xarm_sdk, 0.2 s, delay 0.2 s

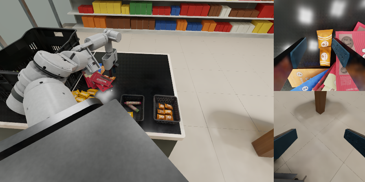R 518 -413 -64, 73 3 -68, 4 -100 0, 94. L 397 818 52, -1 1 -100, -83 -56 0, 49. Base. Head 52 46. Camera 38 42 711, 43 55 -72, 79 -62 0
right.set_servo_cartesian([517.8, -413.4, -64.3, 180.0, -47.0, 2.2])
right.set_gripper_position(850)
left.set_servo_cartesian([396.7, 817.7, 52.0, 179.9, 0.4, -56.0])
left.set_gripper_position(444)
base.move(0.0, 0.0, 0.0)
head.move(51.9, 45.9)

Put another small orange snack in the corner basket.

right.set_servo_cartesian([517.8, -413.4, -64.2, 179.9, -47.0, 2.3])
left.set_servo_cartesian([393.7, 821.3, 37.2, 180.2, 0.4, -56.1])
left.set_gripper_position(447)
